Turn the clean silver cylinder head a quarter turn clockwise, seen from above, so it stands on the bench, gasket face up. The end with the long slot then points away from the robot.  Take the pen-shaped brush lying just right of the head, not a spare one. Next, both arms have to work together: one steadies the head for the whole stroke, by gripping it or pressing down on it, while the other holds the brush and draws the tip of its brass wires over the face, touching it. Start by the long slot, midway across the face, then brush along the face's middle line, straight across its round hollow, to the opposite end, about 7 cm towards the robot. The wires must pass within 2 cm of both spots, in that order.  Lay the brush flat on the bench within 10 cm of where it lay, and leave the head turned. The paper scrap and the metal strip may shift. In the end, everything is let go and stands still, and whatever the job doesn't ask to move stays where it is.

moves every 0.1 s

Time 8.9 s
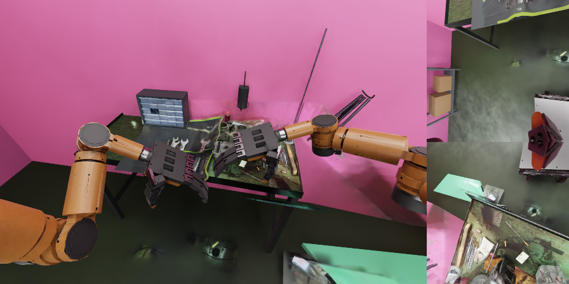C540 R536640372520598493581480444150e641590334 L457645348456588484564543564151e409623302 E500539

B521498508
B521498508
B521498508
B521499508
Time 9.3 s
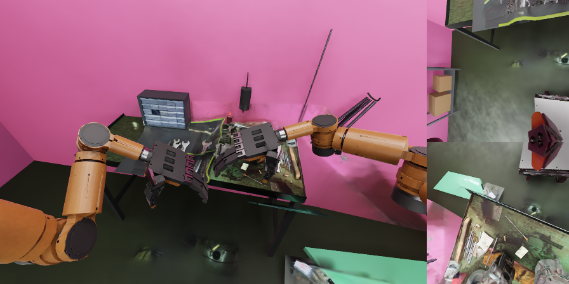C540 R536640372520598493581480444150e641590334 L457645348456588484564543564151e408623302 E500539

B521499508
B521499507
B522499507
B522499507
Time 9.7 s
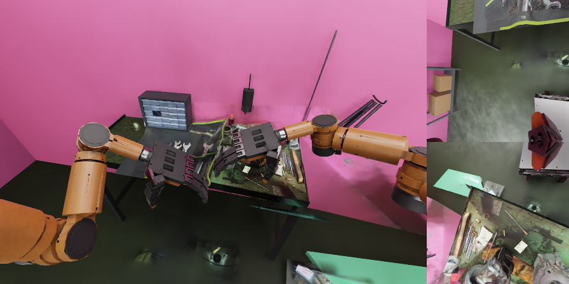C540 R536640372520598493581480444150e641590334 L457645348456588484564543564151e408623302 E500539

B522499507
B522499508
B521499508
B521500508
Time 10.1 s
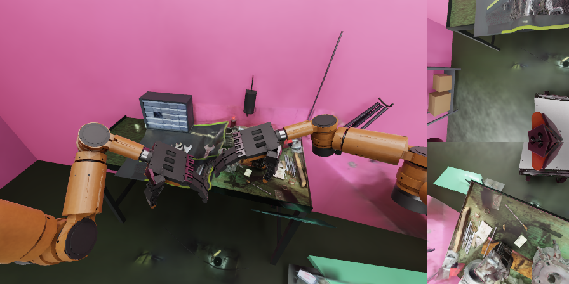C540 R536640372520598493581480444150e641590334 L457645348456588484564543564151e408623302 E500539

B521500508
B521500508
B522499508
B522499508
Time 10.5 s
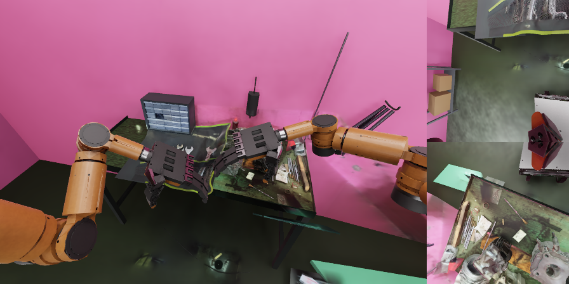C540 R536640372520598493581480444150e641590334 L457645348456588484564543564151e409623302 E500539

B522499507
B522499507
B521499507
B521499508
